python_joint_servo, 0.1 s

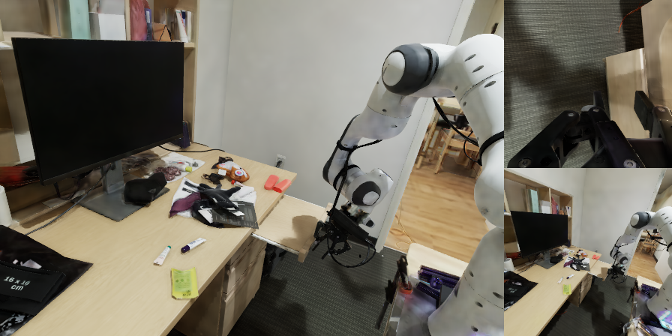R joints -41 53 -2 -118 76 150 -27, 380 -291 -93, 33 32 -89, 94 -2 34, 36. Camera 183 597 597, 45 -79 -42, -83 -54 12
arm.servo_j([-0.719, 0.917, -0.027, -2.057, 1.327, 2.626, -0.477])
arm.gripper.move(0.036)

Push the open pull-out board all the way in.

arm.servo_j([-0.832, 0.971, 0.076, -1.984, 1.531, 2.571, -0.700])
arm.gripper.move(0.045)
